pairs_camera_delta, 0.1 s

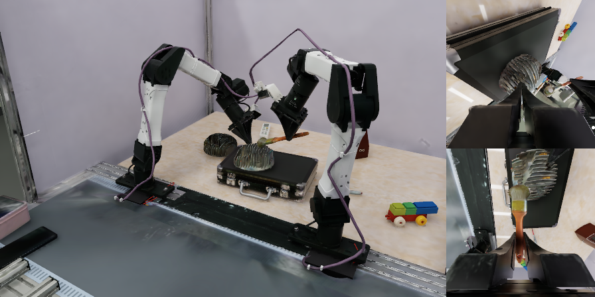R 198 -42 1172, -38 73 58, 46 -40 80, 18. L 93 -27 1350, 61 79 -1, 63 -49 -61, 0. Camera 670, 0 -91 -42

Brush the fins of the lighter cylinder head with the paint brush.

R: position x=-8 y=-8 z=+13 rotation rx=+2.6 ry=+0.7 rz=-0.2 grip=-18 | L: position x=-2 y=+12 z=+9 rotation rx=-0.1 ry=-0.4 rz=+1.3
